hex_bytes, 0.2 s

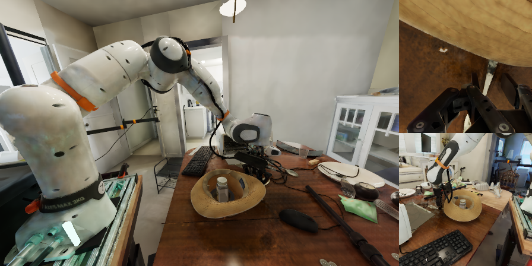R 238 439 535, -7 100 -5, -60 0 80, 37. Camera 458, -2 27 96, 100 8 0

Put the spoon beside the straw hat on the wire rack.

80080080080080780E948
